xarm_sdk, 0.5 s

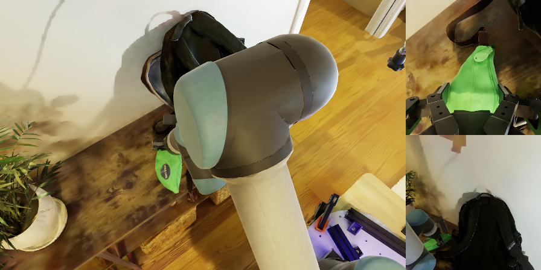R 601 52 366, 43 4 -90, -51 -81 -28, 66. Camera 191 240 1226, 38 -31 -87, -63 -78 0
arm.set_servo_cartesian([601.1, 52.2, 366.1, -163.0, -19.2, -38.1])
arm.set_gripper_position(663)

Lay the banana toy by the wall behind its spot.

arm.set_servo_cartesian([618.2, 54.9, 367.2, -163.0, -19.2, -44.3])
arm.set_gripper_position(274)
